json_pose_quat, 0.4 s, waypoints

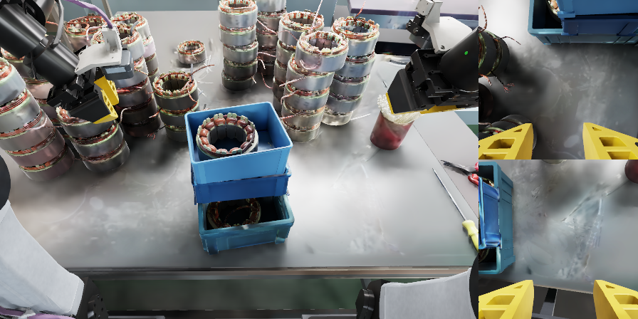R 248 -272 317, 42 9 -90, 12 -99 -4, 38. L 317 215 271, 19 -40 -90, -97 -19 -12, 32. Camera -77 -14 556, 68 0 -74, -1 -100 -1
{"right": {"position": [0.248, -0.272, 0.317], "rotation": [0.034, -0.973, -0.054, -0.220], "gripper": 0.038}, "left": {"position": [0.317, 0.215, 0.271], "rotation": [0.093, 0.744, -0.628, 0.209], "gripper": 0.032}}

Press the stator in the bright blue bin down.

{"done": true}
